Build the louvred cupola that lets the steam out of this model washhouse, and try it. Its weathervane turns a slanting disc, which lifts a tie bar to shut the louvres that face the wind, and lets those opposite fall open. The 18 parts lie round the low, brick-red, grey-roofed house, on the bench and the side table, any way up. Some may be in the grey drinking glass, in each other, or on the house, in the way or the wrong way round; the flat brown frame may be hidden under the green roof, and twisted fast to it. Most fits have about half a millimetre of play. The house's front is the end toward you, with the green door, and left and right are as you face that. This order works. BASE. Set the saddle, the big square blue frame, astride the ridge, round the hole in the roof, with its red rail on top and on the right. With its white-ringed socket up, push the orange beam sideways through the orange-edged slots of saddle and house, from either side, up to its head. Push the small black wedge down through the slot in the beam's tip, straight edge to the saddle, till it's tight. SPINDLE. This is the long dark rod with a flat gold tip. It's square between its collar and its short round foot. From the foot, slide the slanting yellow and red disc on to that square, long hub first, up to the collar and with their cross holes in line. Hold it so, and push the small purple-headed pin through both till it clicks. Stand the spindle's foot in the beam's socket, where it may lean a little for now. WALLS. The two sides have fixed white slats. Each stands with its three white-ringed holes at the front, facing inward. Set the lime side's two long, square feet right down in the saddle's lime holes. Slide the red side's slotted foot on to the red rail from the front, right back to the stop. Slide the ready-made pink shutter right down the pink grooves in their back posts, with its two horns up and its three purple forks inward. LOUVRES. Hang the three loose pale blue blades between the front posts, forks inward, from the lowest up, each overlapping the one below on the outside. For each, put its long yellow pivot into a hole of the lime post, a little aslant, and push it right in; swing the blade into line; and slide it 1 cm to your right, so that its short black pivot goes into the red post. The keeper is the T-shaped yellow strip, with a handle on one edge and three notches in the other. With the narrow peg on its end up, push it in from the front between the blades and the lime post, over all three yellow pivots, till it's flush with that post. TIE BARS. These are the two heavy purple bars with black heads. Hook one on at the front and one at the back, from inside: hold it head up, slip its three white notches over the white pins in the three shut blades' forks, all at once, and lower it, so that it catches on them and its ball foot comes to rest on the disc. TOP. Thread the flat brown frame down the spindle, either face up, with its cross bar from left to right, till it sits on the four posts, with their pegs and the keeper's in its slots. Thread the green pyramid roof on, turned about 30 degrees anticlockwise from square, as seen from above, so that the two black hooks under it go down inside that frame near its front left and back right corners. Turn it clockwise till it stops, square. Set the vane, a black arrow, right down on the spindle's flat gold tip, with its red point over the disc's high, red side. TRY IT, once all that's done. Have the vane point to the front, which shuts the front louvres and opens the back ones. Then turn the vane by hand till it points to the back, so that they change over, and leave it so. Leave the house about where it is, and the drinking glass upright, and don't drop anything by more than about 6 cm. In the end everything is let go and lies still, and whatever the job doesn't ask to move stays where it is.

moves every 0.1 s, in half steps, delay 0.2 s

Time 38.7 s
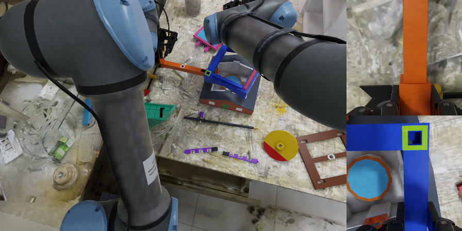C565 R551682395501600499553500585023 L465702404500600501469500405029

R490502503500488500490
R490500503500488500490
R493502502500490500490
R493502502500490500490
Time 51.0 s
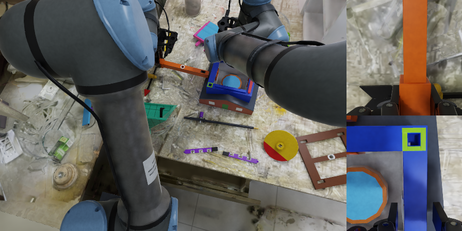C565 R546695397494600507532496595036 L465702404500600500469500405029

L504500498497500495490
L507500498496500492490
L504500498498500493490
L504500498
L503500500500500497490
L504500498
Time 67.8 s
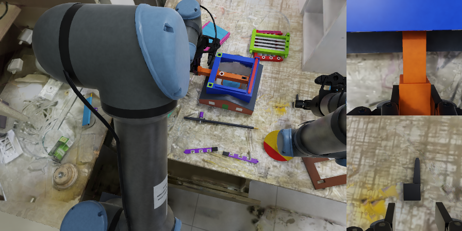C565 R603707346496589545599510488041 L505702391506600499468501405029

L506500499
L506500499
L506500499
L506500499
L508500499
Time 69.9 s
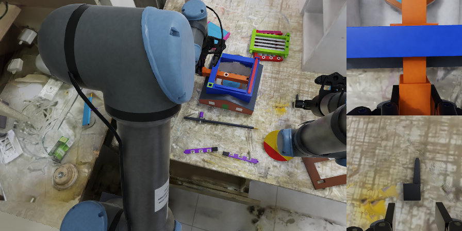C565 R603707346496589545599510488041 L509702389505600499468501405029

L506500499
L506500499
L506500499
L508500499
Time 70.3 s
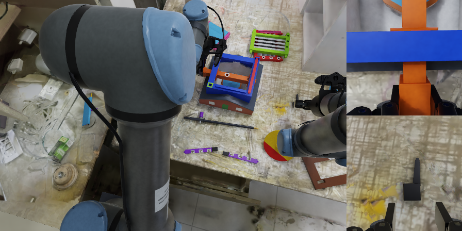C565 R603707346496589545599510488041 L510702389505600499468501405029

L506500499
L506500499
L506500499
L506500499
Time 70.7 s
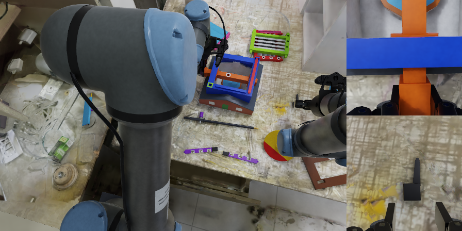C565 R603707346496589545599510488041 L511702389505600499468501405029

L506500499
L506500499
L506500499
L506500499
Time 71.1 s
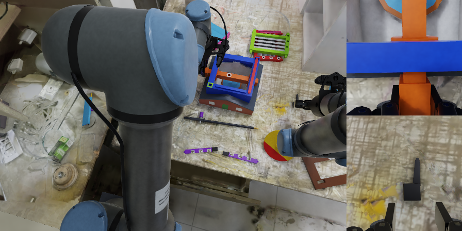C565 R603707346496589545599510488041 L512702389505600499468501405029

L506500499
L506500499
L506500499
L506500499
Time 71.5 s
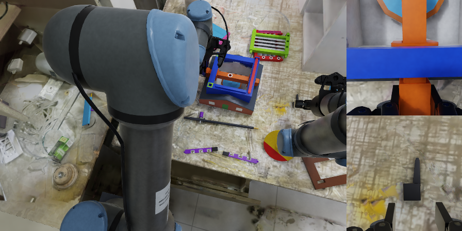C565 R603707346496589545599510488041 L513702388505600499468501405029

L506500499
L506500499
L506500499
L506500499
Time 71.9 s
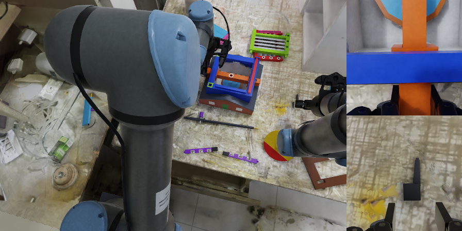C565 R603707346496589545599510488041 L514702388505600499468501405029

L506500499
L504500498
L504500498
hold
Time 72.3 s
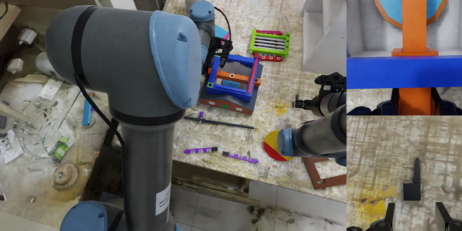C565 R603707346496589545599510488041 L515702388505600499468501405029

L503500500
L503500500
L503500500
L503500500
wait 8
L503500500500500500516
L503500500500500500516
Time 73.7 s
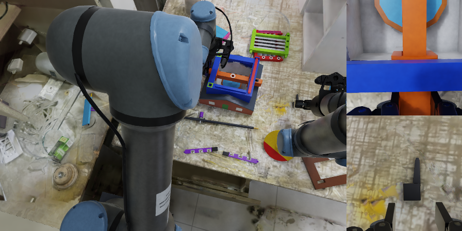C565 R603707346496589545599510488041 L515702387505600499468501405029

L503500500500500500516
L502500501500500500512
hold
hold
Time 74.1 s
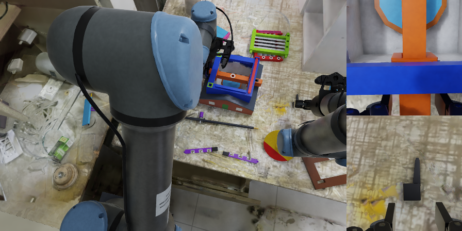C565 R603707346496589545599510488041 L516702387505600499468501405045

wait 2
R499506504
R499514507
R498518512498502499500
R497518510
R497518510
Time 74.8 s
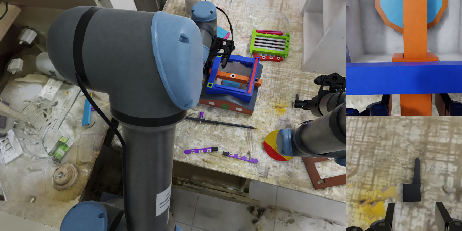C565 R603709347496590544599510487041 L516702387505600499468501405045

R498518509
R498514509
R498508506
R498508506
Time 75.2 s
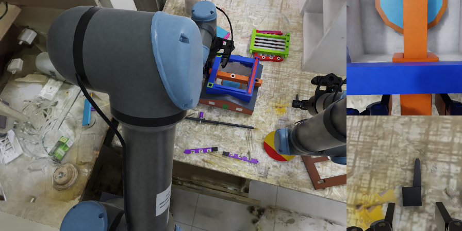C565 R603712349497590544599510487041 L516702388505600499468501405045

R497508508
R498510509
R497508508
R498508506
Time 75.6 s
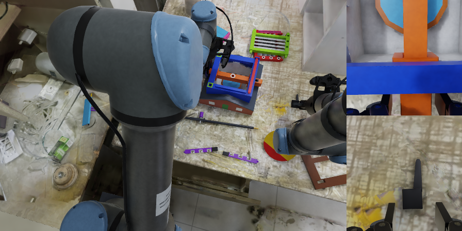C565 R603714349497590544599510487041 L516702388505600499468501405045

R498508506500502500500
R498506506
R498506506
R499504504
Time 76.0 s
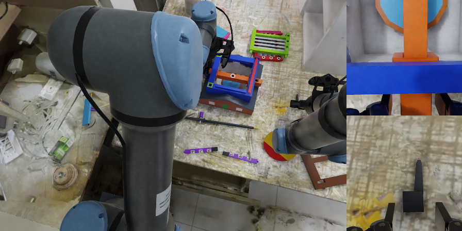C565 R603715350497590544598510486041 L516702388505600499468501405045

R499504504
R499504504
R499506504
R499504504
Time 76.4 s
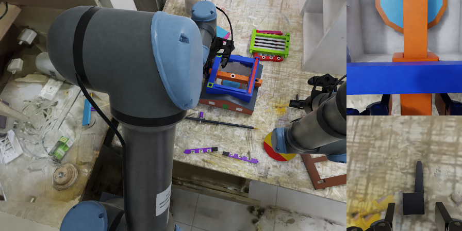C565 R603716351498590544598510486041 L516702388505600499468501405045

R499504504
R499504504
R499504504500500497500
R498504503
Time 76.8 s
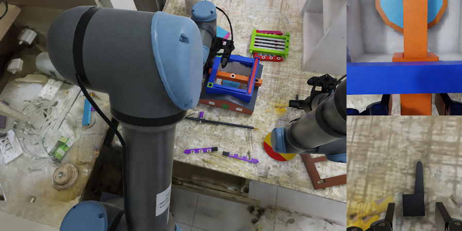C565 R603717351498590544598510486041 L516702388505600499468501405045

R496504505
R498502503
R499500504
R499500502500500500492
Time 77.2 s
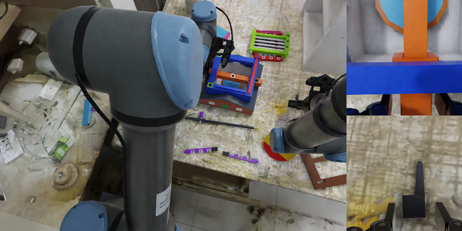C565 R603718351499590543599509485041 L516702388505600499468501405045

R499500502500500500492
R499500502500500500460
R499500502500500500466
R499500502500500500467
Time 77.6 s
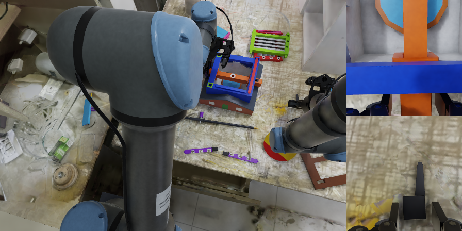C565 R603718352499590543599509485033 L516702388505600499468501405045

R500500500500500500478
R500500500500500500478
R500500500500500500478
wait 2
R500488500 L500496500
R500478500 L500492500
R500468500 L500490500
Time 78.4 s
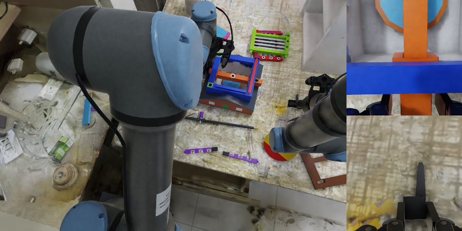C565 R602718352499590543599509485023 L516702388505600499468501405045

R500466500 L500488500
R500466500 L499488502
R499466502500496497490 L499488502
R496468502498492493490 L500488500
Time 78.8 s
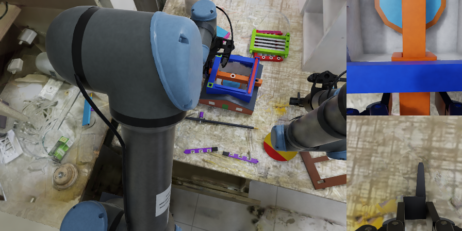C565 R602712352499590543599509485023 L516701387505600499468500405045

R496472502499492492490 L500488500
R490474503498486486490 L499484502
R488476506496478479490 L499482502
R488482506497480482490 L499486502
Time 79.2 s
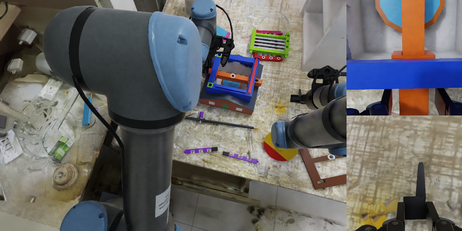C565 R602707352501591542599503490023 L515700387505600499468500405045

R491482505497480482490 L502486501
R487480507497476478490 L500484503
R481474508495468471490 L502478501
R481476508494468469490 L502478501
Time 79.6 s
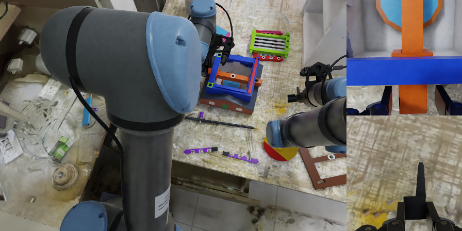C565 R599704353507591541599490505023 L515698387505600499468500405045

R484476508495470471490 L500478500500500497500
R483476509495470471490 L503478500
R483476509495470471490 L503478500499500494500
R481476508494468469490 L506478499
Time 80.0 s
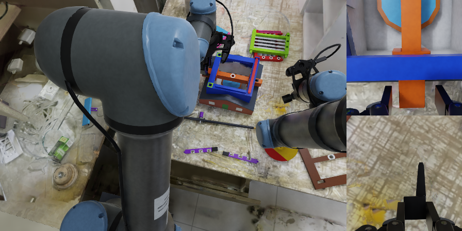C565 R596700355517590540592472525023 L515694387506600498468500405045

R483478509494468469490 L506478499498500493500
R484478508495468471490 L508480496498500493500
R483480509495470471490 L510478497499500489500
R481478508495470471490 L511476496497502488500
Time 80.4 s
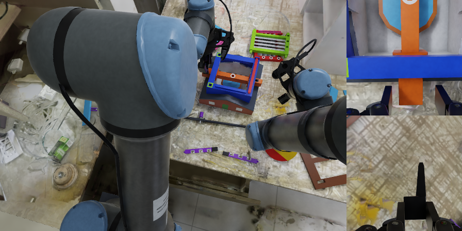C565 R593696357526588541578456544023 L516691387509599497469500405045

R481480508494470469490 L509476495497502488500
R483478509492468471490 L511478493496500489500
R483480509494468472490 L512476494497500488500
R483480509495468471490 L513478493496500486500
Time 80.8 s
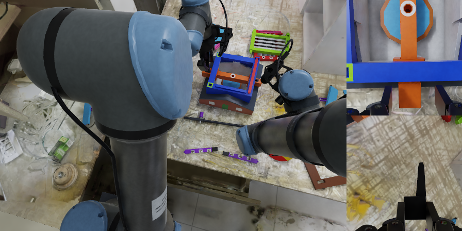C565 R590692358534583543558445560023 L518688386517598495468501405045

R483480509495470471490 L512476494496500486500
R483482509494470469490 L513478493496500486500
R483484509495468471490 L512478494496500486495
R481484508495468471490 L514476496497500485495
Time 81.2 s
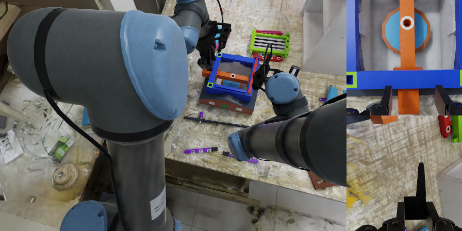C565 R587689360540578548534439571023 L520685385525597492469500405045

R481486508494468469490 L513476493496500486495
R481484508494470469490 L513476493496500486500
R483486509494468469490 L513478493496500486500
R483486509494470472490 L512476494497500485500
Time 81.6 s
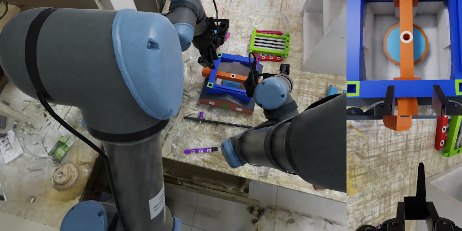C565 R583686362544572554507437578023 L522681383533594489469500405039

R483488509494468472490 L513476493497500485500
R481486508495470471490 L513476493496500486500
R481488508494468469490 L513476493496500486500
R481488508494470469490 L512476494497502488500
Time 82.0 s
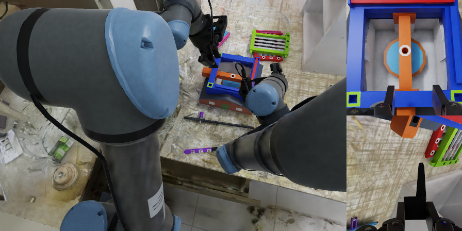C565 R580683364545565561480441578023 L525678382542590486469500405039

R483490509494468469490 L512476494498500486500
R481488508495468471490 L513478493496500486500
R481488508495468471490 L513476493496500486500
R481490508495470471490 L512476494496502486500
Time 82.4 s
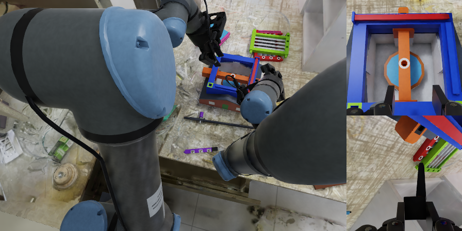C565 R576681365545559568453451574023 L527674381549586484469500405039

R489494504495482481490 L508484496499500492500
R489494504497482482490 L507484498499500492500
R488492506497480482490 L508484496497500490500
R488494506497480482490 L509484495497500490500
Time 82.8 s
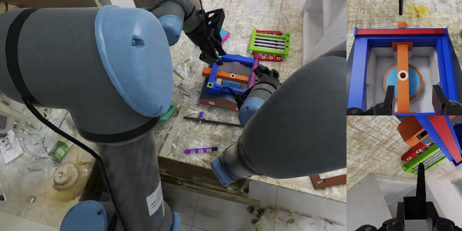C565 R574680367543555572437461567023 L529671380554582482469500405039

R489496504497482482490 L508484496499500492500
R489496504497482482490 L508484496499500492500
R488494506495480481490 L508484496497500490500
R492496504497488488490 L505488497498500493500
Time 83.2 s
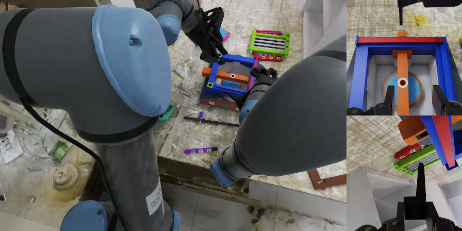C565 R571678368539551577424471558023 L530669380559578481469500405039

R492496504497488490490 L504490498
R492496504499488489490 L504490498500500497500
R491496505497486488490 L504490498
R493498505499488489490 L506490499499500494500
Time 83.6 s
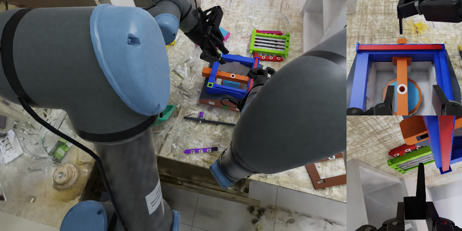C565 R569678368536550579417479552023 L531668379561576480469500405039

R492498504497488490490 L503490500
R493498502497490490490 L503492500
R496498502499492492490 L501494498
R496498502499492492490 L503492500500500497500
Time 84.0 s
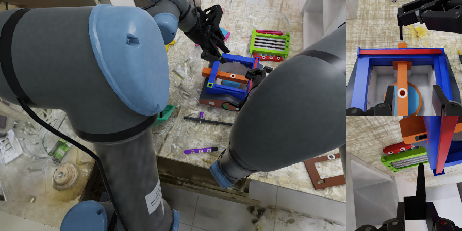C565 R568677369534548581412485546023 L531667379563575479469500405039

R495498503499492492490 L504492498
R495498503499492492490 L504492498
R495498503499492494490 L503494500500500497500
R494498501498490493490 L503494500
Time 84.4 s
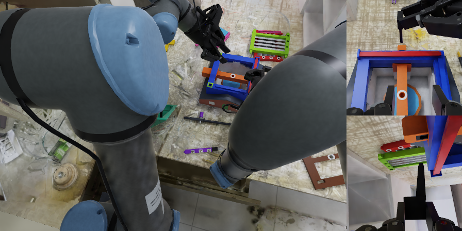C565 R567677370533547582409490541023 L532666379564574479469500405039

R496498502499494494490 L503494500
R499498502499494494490 L501494498500500497500
R498498503499494494490 L504494498
R496498502498492493490 L504492498501500496500
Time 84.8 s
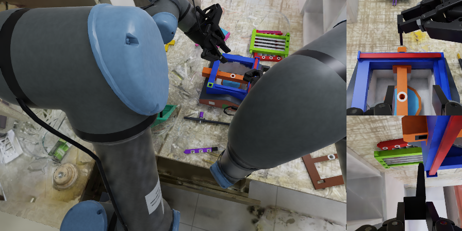C565 R567677370531546583407494537023 L532666379565573479469500405039

R496498502499492492490 L504492498500500497500
R496498502498492493490 L504492498499500494500
L501494498
hold
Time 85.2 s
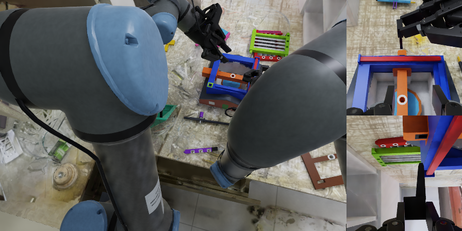C565 R565677370528546584405499532023 L533665378567571478469500405039

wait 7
R500502500502502501490
R500504500
R498506499503504500490
R497508500
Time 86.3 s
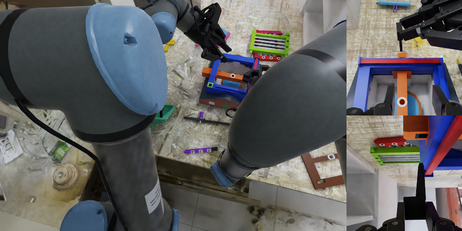C565 R566676370528546584405499532022 L533664378567571478469500405039

R496508499
R497508500
R497506500500502500490
R498506499
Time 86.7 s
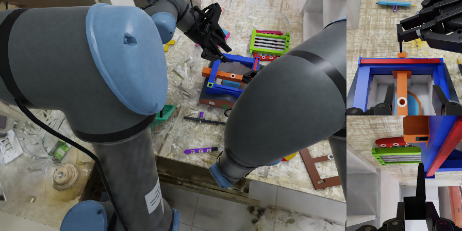C565 R565677370530545584406499533022 L533664378567571478469500405039

R496506499501504498490
R496508499
R497508500
R498508499500502500490
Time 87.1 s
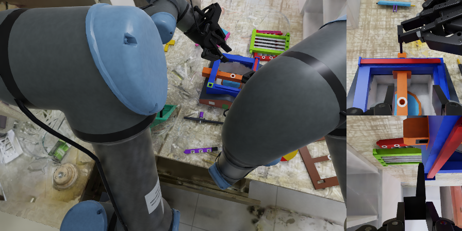C565 R565678370532544584406500535022 L533664378567571478469500405039

R497508500
R497506500500504500490
R497506500
R496508499
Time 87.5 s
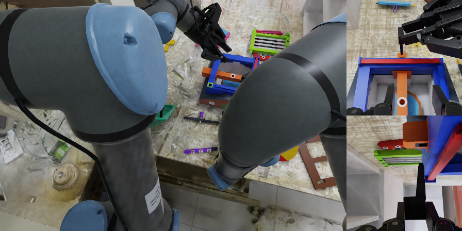C565 R565679370533544584407500537022 L533664378567571478469500405039

R496508499503502500490
R497506500
R497504500
R497506500
